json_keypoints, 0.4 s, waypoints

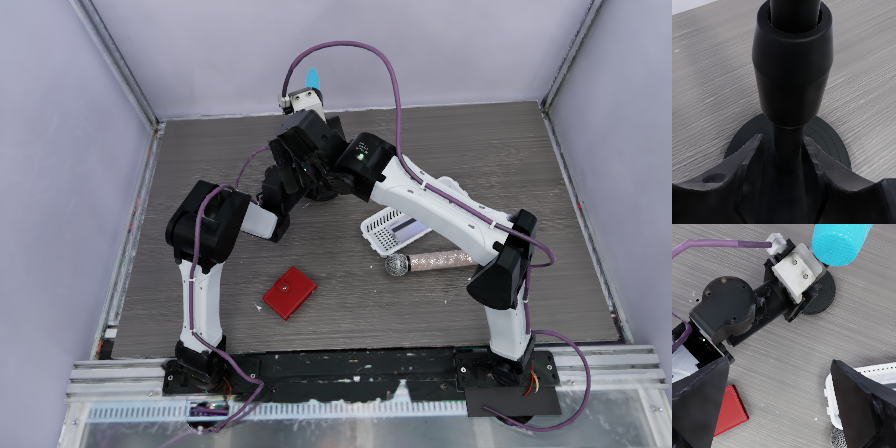R 326 75 291, 75 31 -58, 39 -92 2, 75. L 491 79 54, 85 -49 -20, -50 -87 1, 30. Camera -196 -2 953, 51 4 -86, -1 -100 -5
{"right": {"points": [235.8, 38.0, 360.6, 307.6, 119.1, 290.4, 345.2, 31.7, 292.3]}, "left": {"points": [388.7, 138.2, 77.8, 478.1, 57.7, 54.5, 502.9, 100.8, 54.1]}}

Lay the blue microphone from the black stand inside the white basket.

{"right": {"points": [236.4, 38.4, 359.8, 308.2, 119.2, 289.3, 345.5, 32.2, 291.3]}, "left": {"points": [388.7, 136.3, 77.5, 483.8, 65.6, 54.0, 497.5, 89.4, 53.8]}}
